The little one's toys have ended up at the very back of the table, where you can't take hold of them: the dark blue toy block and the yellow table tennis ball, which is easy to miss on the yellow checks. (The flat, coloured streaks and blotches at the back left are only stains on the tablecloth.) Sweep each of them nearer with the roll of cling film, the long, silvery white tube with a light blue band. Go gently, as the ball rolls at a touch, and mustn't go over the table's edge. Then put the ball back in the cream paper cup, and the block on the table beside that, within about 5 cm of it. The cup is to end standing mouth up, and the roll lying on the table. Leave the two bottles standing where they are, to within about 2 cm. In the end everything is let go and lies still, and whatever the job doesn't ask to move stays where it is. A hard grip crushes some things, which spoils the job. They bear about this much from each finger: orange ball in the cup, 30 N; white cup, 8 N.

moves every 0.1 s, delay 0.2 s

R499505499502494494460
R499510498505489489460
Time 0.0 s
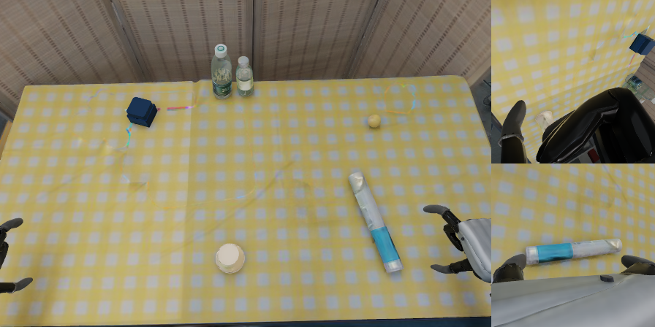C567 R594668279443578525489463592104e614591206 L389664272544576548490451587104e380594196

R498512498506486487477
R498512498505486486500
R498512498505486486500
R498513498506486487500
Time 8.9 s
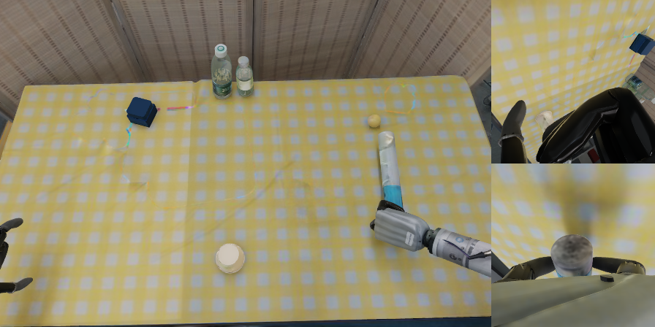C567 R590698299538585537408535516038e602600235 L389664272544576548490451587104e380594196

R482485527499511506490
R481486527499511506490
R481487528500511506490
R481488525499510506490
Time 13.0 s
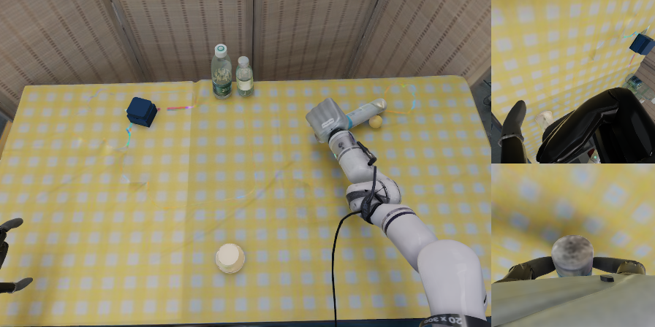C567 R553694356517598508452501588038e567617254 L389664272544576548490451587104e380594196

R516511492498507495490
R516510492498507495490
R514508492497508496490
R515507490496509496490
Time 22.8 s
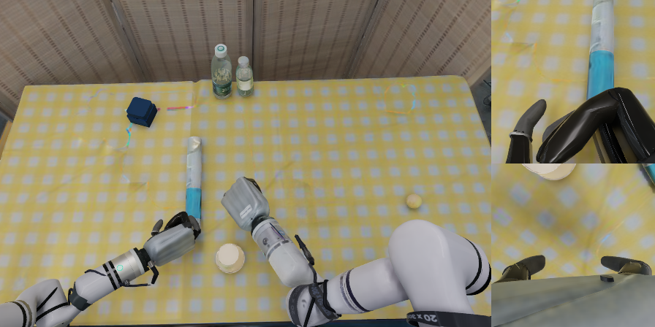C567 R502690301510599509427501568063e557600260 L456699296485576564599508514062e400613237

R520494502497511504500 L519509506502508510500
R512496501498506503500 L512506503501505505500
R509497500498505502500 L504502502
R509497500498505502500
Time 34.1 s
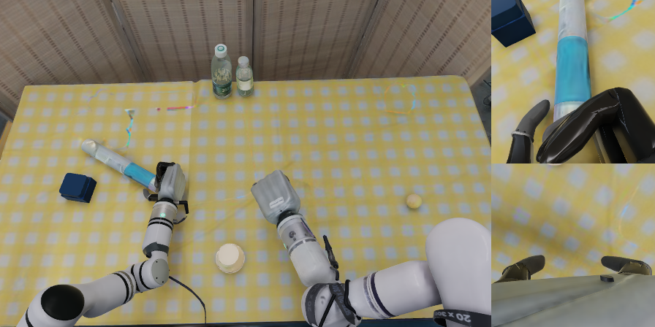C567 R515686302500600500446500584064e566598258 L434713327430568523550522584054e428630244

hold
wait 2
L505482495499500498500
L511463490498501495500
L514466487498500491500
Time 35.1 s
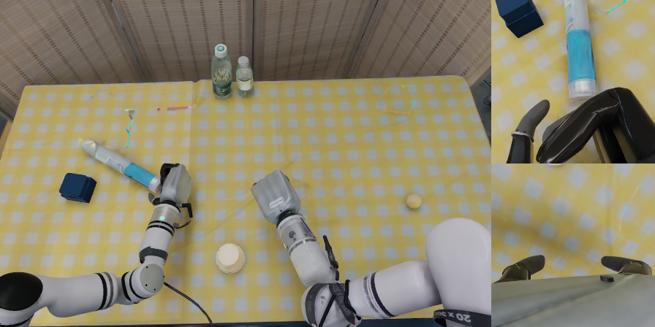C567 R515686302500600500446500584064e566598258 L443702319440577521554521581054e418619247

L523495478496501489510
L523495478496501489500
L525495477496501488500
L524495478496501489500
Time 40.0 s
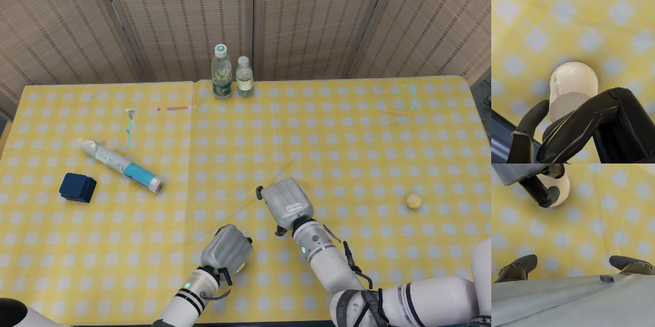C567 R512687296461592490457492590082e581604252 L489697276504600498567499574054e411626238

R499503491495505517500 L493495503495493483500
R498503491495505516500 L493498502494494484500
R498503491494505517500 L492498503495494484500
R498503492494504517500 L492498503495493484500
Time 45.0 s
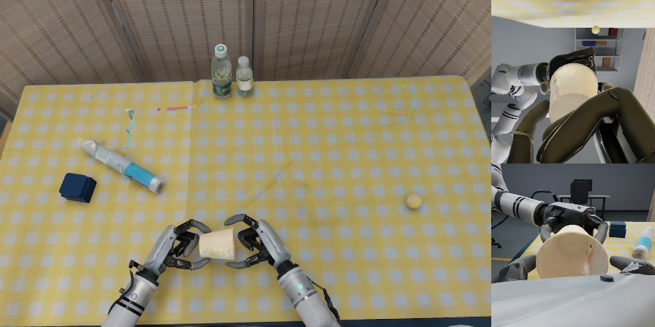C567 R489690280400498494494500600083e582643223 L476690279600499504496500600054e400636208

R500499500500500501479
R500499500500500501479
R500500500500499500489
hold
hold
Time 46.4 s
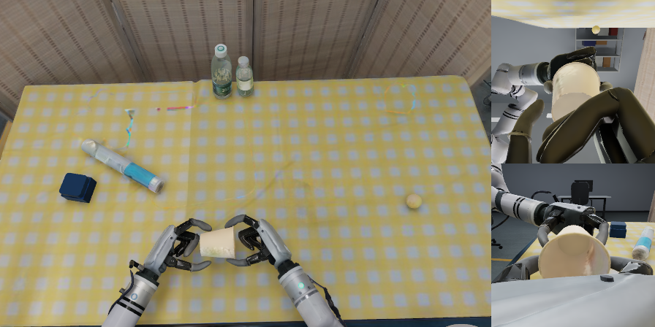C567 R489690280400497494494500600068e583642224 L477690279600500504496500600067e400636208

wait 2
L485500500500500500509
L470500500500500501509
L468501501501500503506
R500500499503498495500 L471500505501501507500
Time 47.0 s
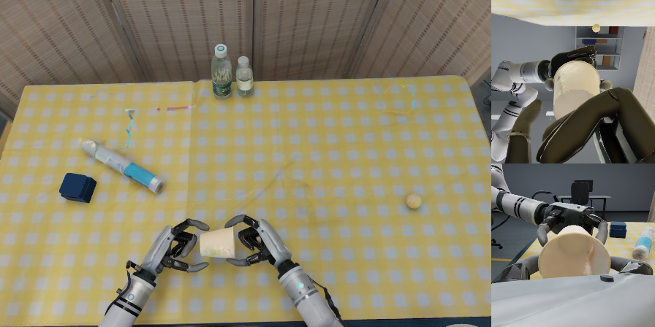C567 R489690280400497494494500600068e583642224 L473690279600499504496501600073e398634208

R500501499505496491500 L469501509501502511500
R501501499505495490500 L466501513501501512500
R502501499506495488500 L467501515501502515500
R502500499507494486500 L468501517501502517500
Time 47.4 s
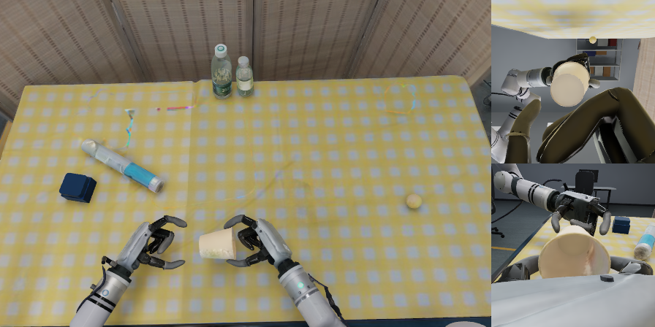C567 R489691280401506490490496599068e584641225 L460691282599510503497499600074e393627210

R501499500505496491500 L477499514501501512500
R501500500505495491500 L478500513501501512500
R502502499507494487500e502487514 L473501515501502515500
R502500499505495490500 L476499514501501512500
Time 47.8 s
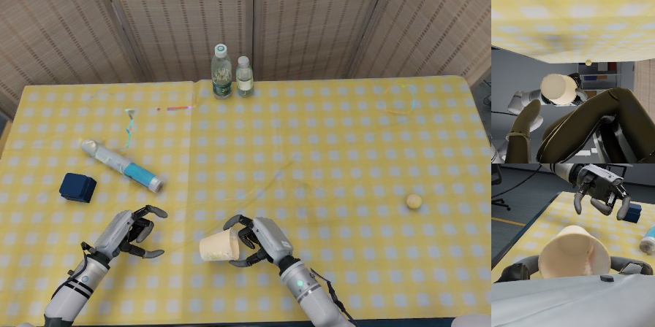C567 R490691280404523484481490598068e586637228 L449691287596529501500498600074e389619212

R501500499505495490500 L478500514501501512500
R502502499507494487500 L474501515501502515500
R500500498504496491500 L478499514501501512500
R501500498504496490500 L477500514501501512500
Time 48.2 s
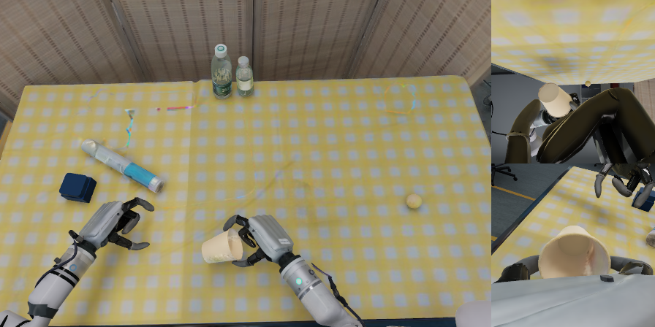C567 R491691279411541480472485595068e586633233 L439692292588547499503496600074e387613215

R502501499507494487500 L473501515500502515500
R501500500505496491500 L477499514501501512500
R501501499505496491500 L477499514501501512500
R502501498507494487500 L473502516501502516500
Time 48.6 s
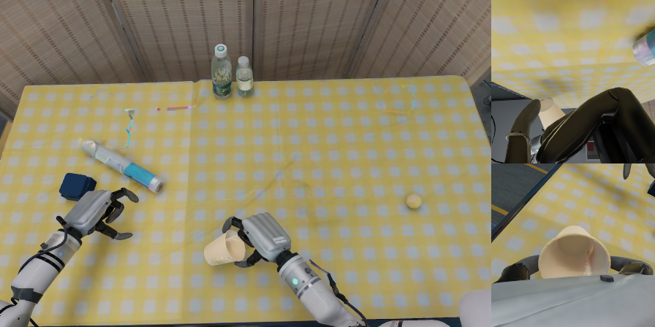C567 R491691279420556478462483591068e586629237 L429692298578563498505496600074e386607218

R501500499505495490500 L477499515501501512500
R500500499504495491500 L479499514501501511500
R502502499506494487500 L472501515501501516500
R501500499505496490500 L478499514501501512500
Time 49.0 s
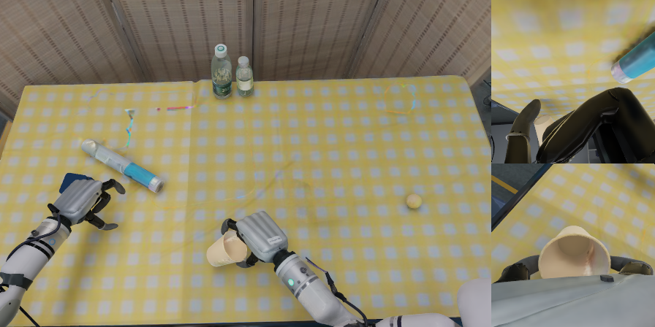C567 R491692279431569477453482587068e585625240 L419693303565576498508496600074e386604220

R501500499505496491500 L479499514500501511500
R502501499507494487500 L473501516501502516500
R501500499505495490500 L478500513501501512500
R499500499502498497500 L480500513501500511500
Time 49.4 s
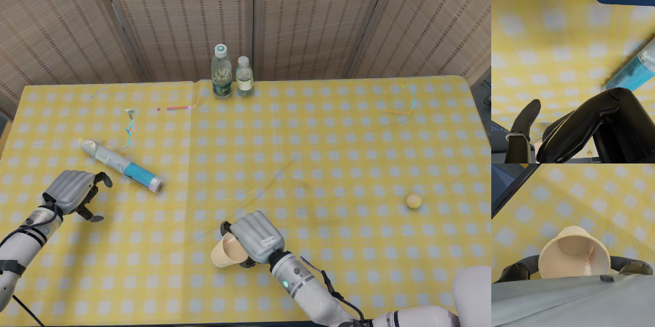C567 R492692278445581480444483581068e583622244 L409694308548588497511497599074e387602223

L473501516501501515500
L480500513501500510500
L482500512501501510500
L480502512500502512500
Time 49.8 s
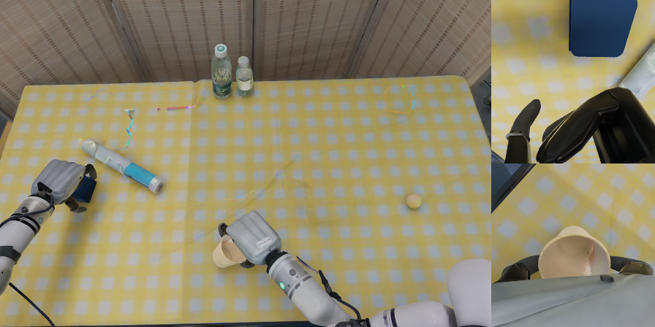C567 R492692278450585481441483579068e581620247 L399694314530595499513497599074e388602225

L480501513500501512500
L490502507500501507500
L493501506500500504500
L490500507501501506500
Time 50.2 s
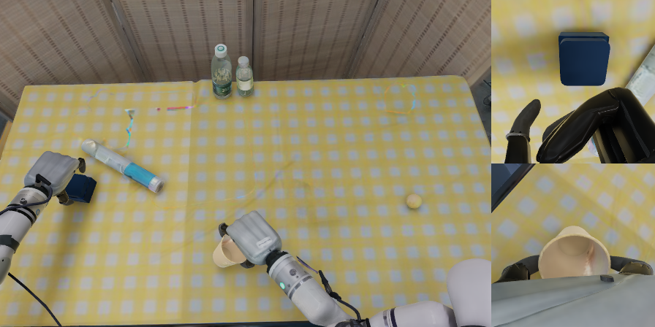C567 R492692278451585481441484579068e581620247 L391695318515599499515499599074e389603228

L491500507501501506500
L493501505500501505500
L495500505500500503500
L495501504500500503500
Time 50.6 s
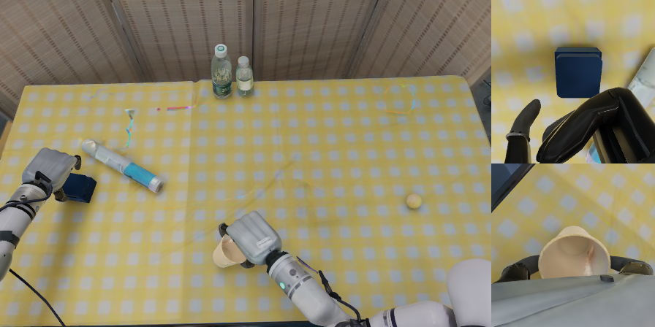C567 R492692278451585481441484579068e581620246 L387695321507600500516499599074e391604229

L495501503500501503500
L495501503500501503500
L495500504500501504500
L498500503
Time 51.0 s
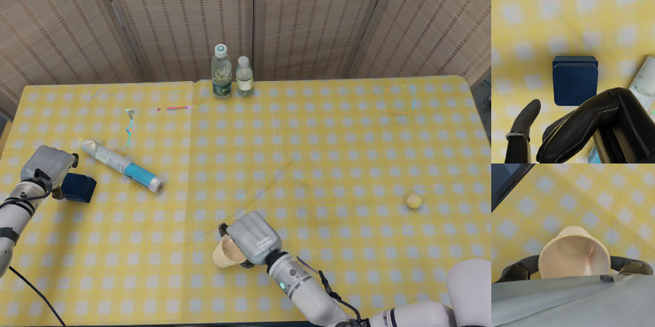C567 R492692278451585481441484579068e581620246 L384695322503600499516500599075e391605230

hold
hold
hold
R499502499503498493500
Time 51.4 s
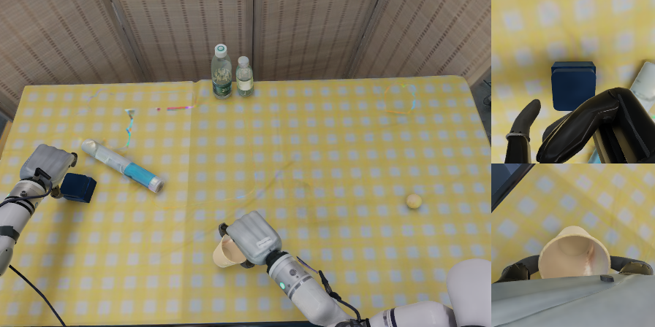C567 R492692278451585481441484579068e580620247 L383695323500600500517500599075e392605231

R497504499506495487500
R492504496507492485500
R493505496508492485500
R493505495507493485500
R493506495507493485500
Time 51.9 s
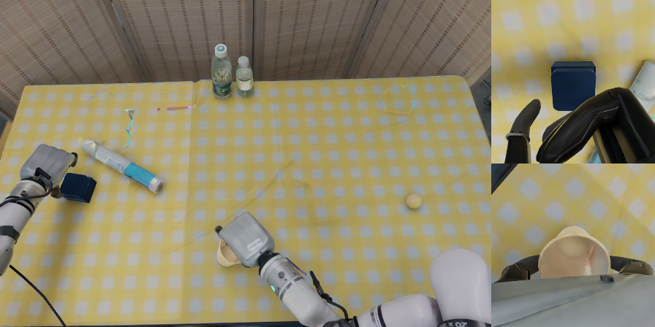C567 R491694278469594486433488573068e574618251 L383695323500600500517500599075e392605231

R492506495507492485500
R493507495507492485500
R495509498506495489500
R496511498503497493500
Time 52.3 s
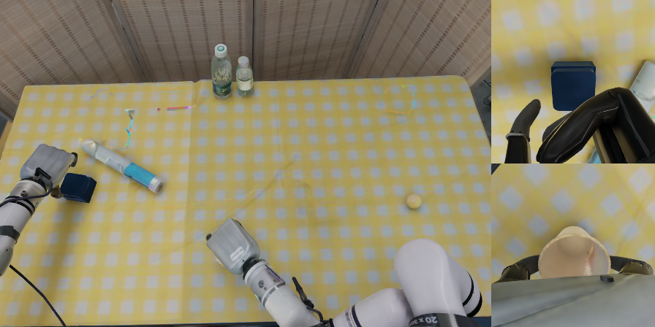C567 R489697277492600495423497564068e563617255 L383695323500600500517500599075e392605231

R499511499501499497500
R499508499
R500505499500500500523
R500502499500500500523
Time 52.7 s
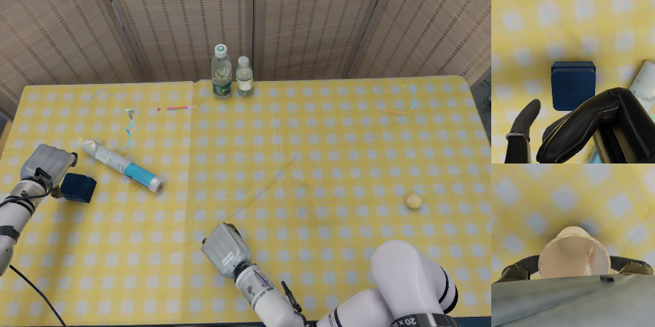C567 R488701276501600499421501562068e557618255 L383695323500600500517500599075e392605231

R500500500500500500513
R500500500500500500505
hold
hold
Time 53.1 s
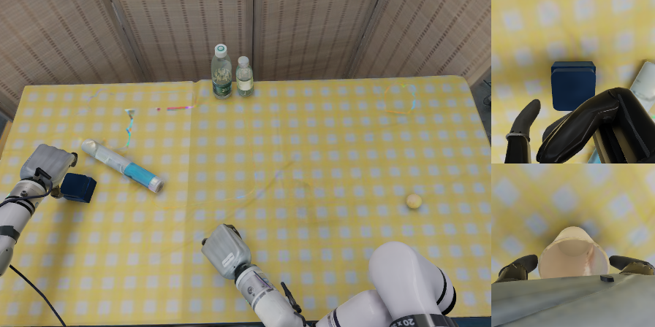C567 R488702276501600499421501561081e557618255 L383695323500600500517500599075e392605231

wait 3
R502484501
R503468501
R515471507501502500500
R528485509501504499500
R537493511501505498500
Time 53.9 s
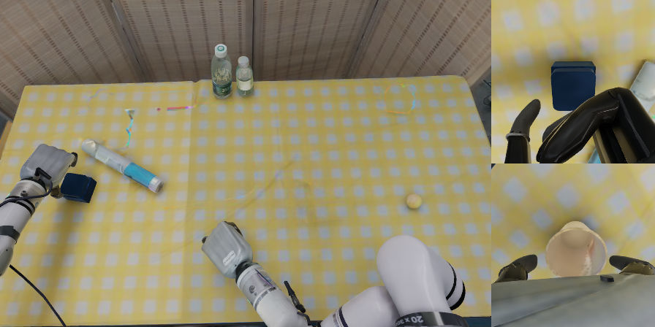C567 R490695277501600499421501562082e559614256 L383695323500600500517500599075e392605231

R522495506
R522499507501502499500
R528501508500503500500
R538503511501505499500
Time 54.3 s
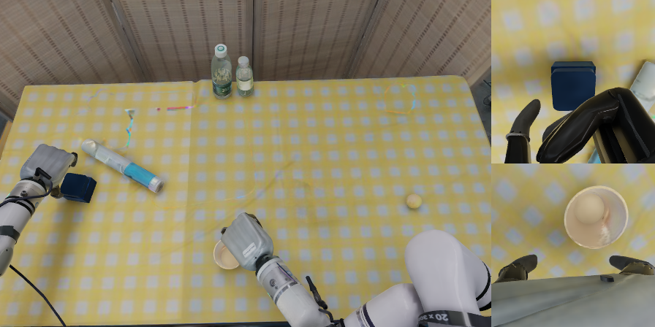C567 R500691280502600501425501566082e566609256 L383695323500600500517500599075e392605231

R524501506
R524502505500502499479
R529502508500503499479
R538504511501504498489
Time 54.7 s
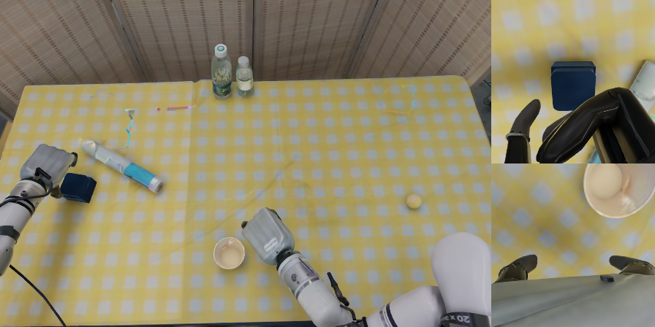C567 R511692283503600501428501569080e574607255 L383695323500600500517500599075e392605231

R524502507501503499500
R525502507501503498500
R529502509501503499500
R538503512501504498500
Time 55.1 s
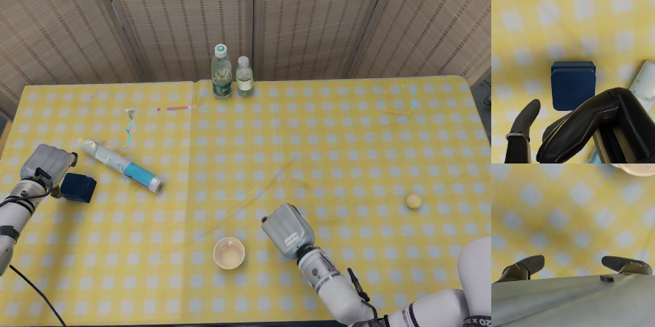C567 R522693286504600502431501572065e580605252 L383695323500600500517500599075e392605231

R525502508501503498500
R525502507501503498500
R529502508501503499500
R539503512501504498500
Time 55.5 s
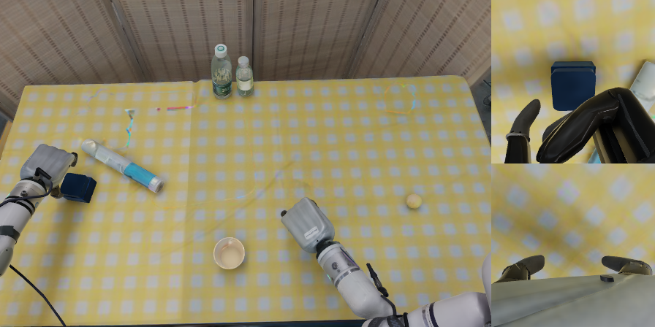C567 R533694290506600503434502575065e586602249 L383695323500600500517500599075e392605231

R525502508501503499500
R525502507501503498500
R529502508501503499500
R539503511501504498500
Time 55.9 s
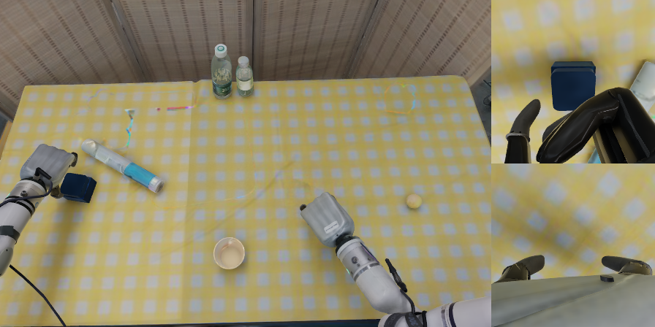C567 R545695293507600504438501578065e590600246 L383695323500600500517500599075e392605231

R526502507500503498500
R525502507500503498500
R529502509501503499500
R538502511502504498500
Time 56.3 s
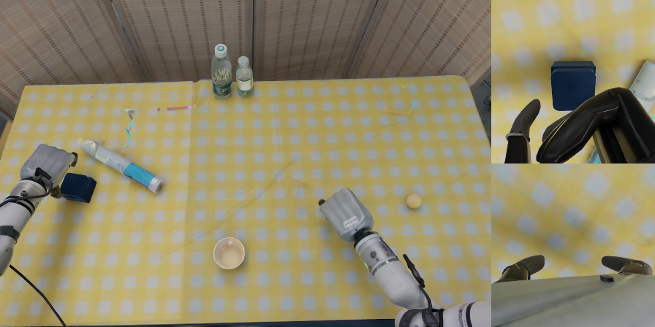C567 R556696296508600504442502581065e594599244 L383695323500600500517500599075e392605231

R525502506501503498500
R525502507500503498500
R530503509500503499500
R539502511502504498500
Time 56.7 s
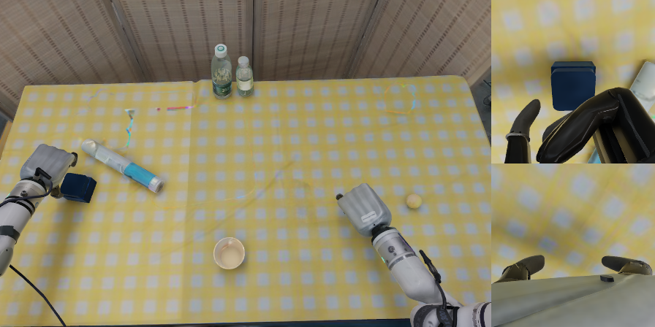C567 R567697299510599505446501584065e596598241 L383695323500600500517500599075e392605231

R525502506501502498500
R524502506500503498500
R529502509501503499500
R538502511501504498500
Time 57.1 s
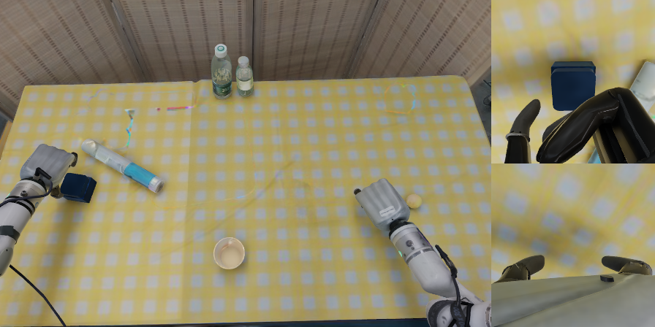C567 R578698303511599505450501586065e598598239 L383695323500600500517500599075e392605231

R526502506500503498500
R524503506500503498500
R530503508501503499500
R535503509501504498500
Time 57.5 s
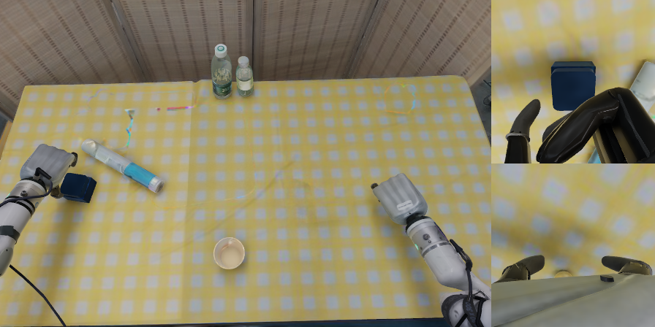C567 R589699306513599506454501589065e600599238 L383695323500600500517500599075e392605231

R524503505
R518503505500502499500
R517503504
R517503504500502499500
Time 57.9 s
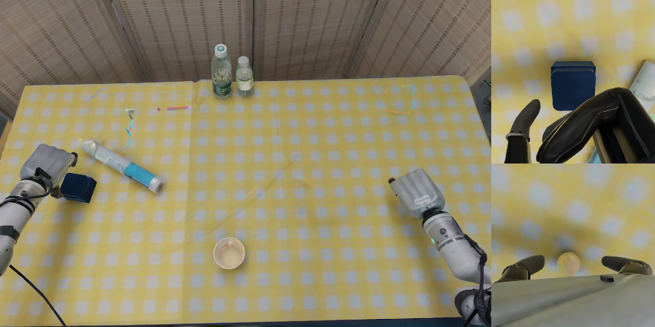C567 R600699310514599506458500591065e600601236 L383695323500600500517500599075e392605231

R514503503
R511503502500501499500
R509502501
R507502501500501500500
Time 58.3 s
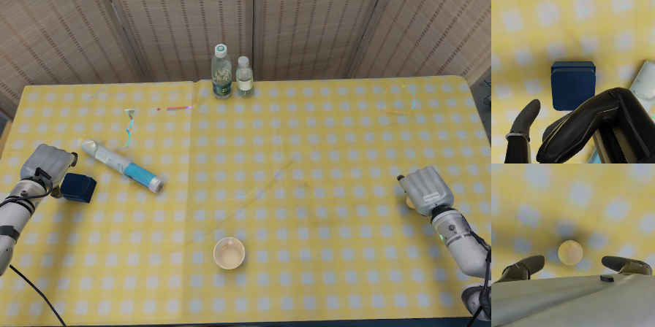C567 R606700311515599506460500592065e600603236 L383695323500600500517500599075e392605231

R507502501
R507502501
R507502501500501499500
R505501501
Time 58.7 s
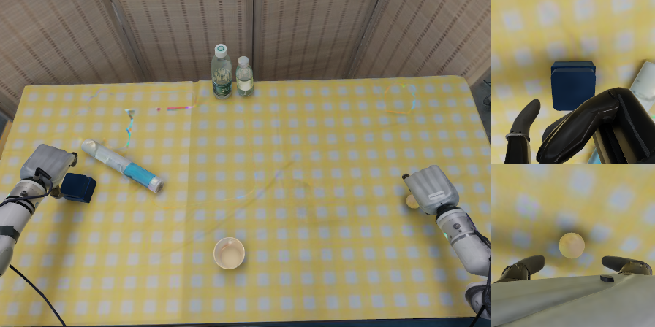C567 R609700312515599507461500592065e600604236 L383695323500600500517500599075e392605231

R502501500
hold
hold
hold
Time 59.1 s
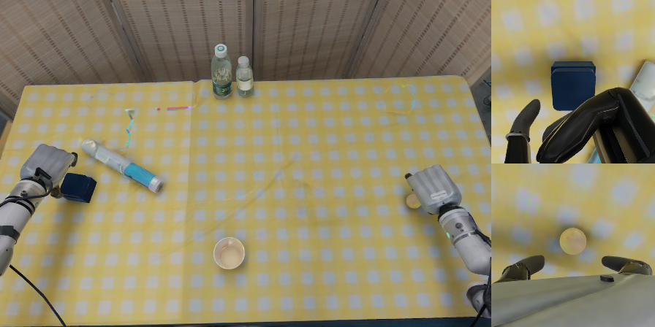C567 R611700313516598507462500592065e600606235 L383695323500600500517500599075e392606231

R501512500 L500511501
R502523500 L499522501
R500524498 L501524499
R500519498 L502518500
R500513500 L502512501
R500511499 L502510500
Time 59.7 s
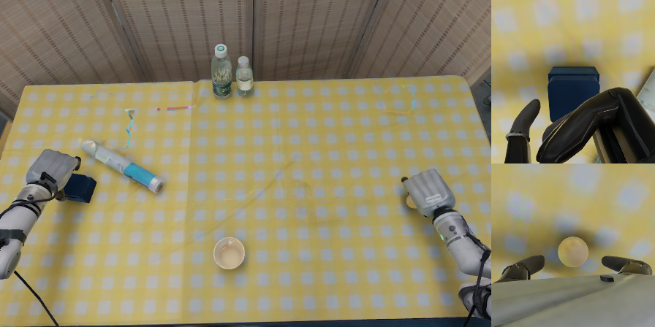C567 R611708313516599507462500593065e598613235 L383702323501600499516501599075e396611233

R500506499500500500460 L502505500501500500460
R500503499500500500460 L501502500501500500460
R500500500500500500461 L501500500500500499460
R500500500500499500469 L499501499500500500460
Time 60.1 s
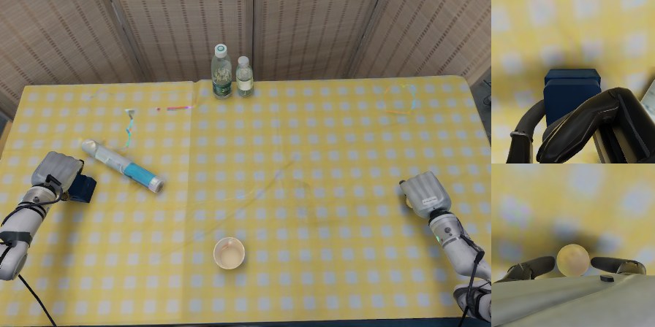C567 R611711313516599507462500593038e597617234 L383705323500600500517500599052e398615234

R500500500500499500469 L499500499500500501460
R500500500500500499469 L500500499500500500460
R498487499 L500489499
R497473499 L500476499
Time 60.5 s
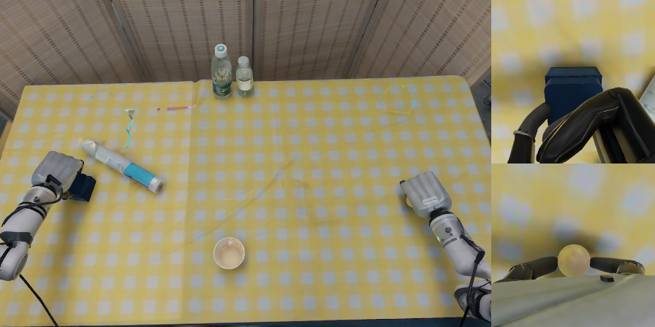C567 R611711313516598507462500592036e597616234 L383705323500600500516500599045e397614233

R487472498500498501490 L510474496
R474479494500497502490 L520480490500499499490
R466486491499497502490 L528487486499499496490
R467489492499497502490 L526489487501499497490
